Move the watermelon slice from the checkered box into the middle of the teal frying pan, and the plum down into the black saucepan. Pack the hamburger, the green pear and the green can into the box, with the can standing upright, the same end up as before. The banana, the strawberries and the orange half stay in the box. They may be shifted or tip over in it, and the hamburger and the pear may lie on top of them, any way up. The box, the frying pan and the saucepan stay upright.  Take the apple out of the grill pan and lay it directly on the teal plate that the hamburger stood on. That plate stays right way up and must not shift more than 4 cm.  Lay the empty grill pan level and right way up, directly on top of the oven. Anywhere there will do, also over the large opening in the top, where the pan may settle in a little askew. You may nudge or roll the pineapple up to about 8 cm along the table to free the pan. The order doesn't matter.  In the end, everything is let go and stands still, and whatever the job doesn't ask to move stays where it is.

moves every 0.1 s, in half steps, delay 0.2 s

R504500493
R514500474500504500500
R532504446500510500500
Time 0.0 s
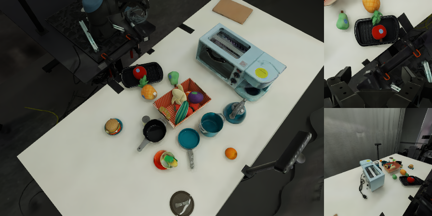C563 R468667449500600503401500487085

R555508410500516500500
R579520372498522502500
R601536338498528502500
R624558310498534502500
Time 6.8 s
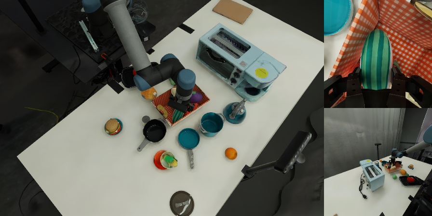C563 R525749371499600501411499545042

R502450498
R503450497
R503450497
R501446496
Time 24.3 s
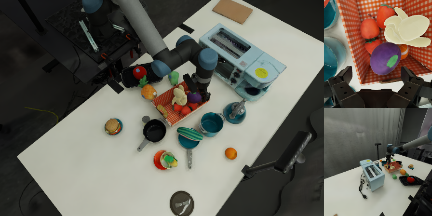C563 R547731384502600503463498593082

R501492523497530503500
R502492519498524502500
R501494513498518502500
R502494509498512502500
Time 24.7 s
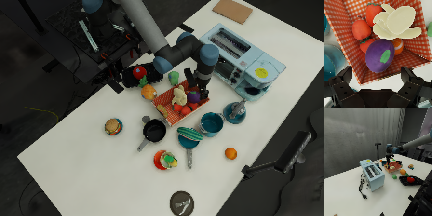C563 R547731387500600501477499597082

R501494506498506502500
R501494504
R502494502
R502496502
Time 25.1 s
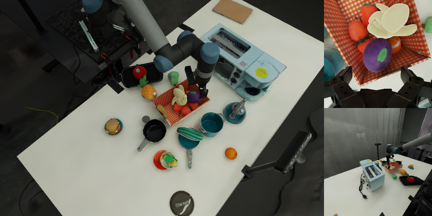C563 R548730388500600500481500598082

R500496502
hold
hold
hold
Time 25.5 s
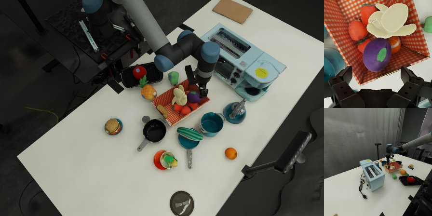C563 R548730389499600500481500598082

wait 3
R496512499
R492524498
R486534499502500498500
R482542498
R482548500
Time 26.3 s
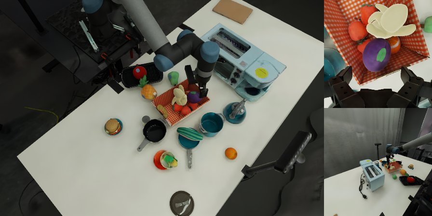C563 R547731389500600499481501598082

R484552500
R489556502
R492558500
R496560501
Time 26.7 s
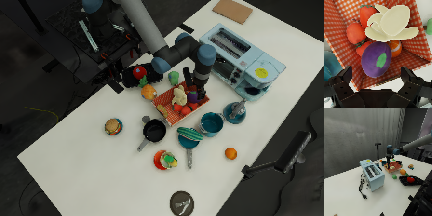C563 R545735389500600500481500598082

R496560501
R498558502
R498550502
R498542502
